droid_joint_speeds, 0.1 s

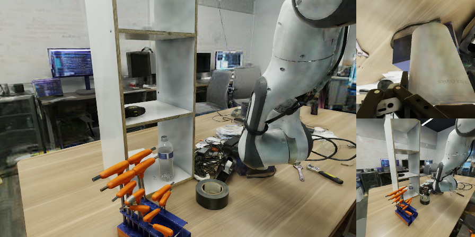R joints 22 29 -38 -144 27 205 16, 532 -281 173, 46 -52 -72, 77 64 3, 82. Camera 90 445 543, 78 -56 -29, -59 -81 0

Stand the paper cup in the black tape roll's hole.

[0.25, -0.11, -0.04, -0.04, 0.09, -0.01, -0.11, 0.07]
